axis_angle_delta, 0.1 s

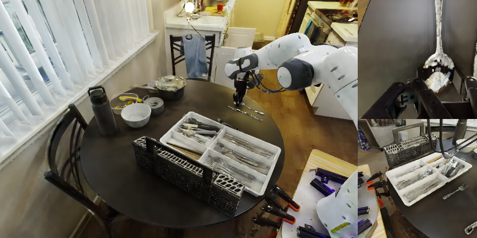R 583 -452 16, -13 0 -99, -2 100 1, 43. Camera 221 557 731, 50 -58 -64, -77 -64 -1

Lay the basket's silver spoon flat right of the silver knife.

position: -0.2 0.0 0.2; rotation: -0.22 0.65 0.73 0.3; gripper: 0.3
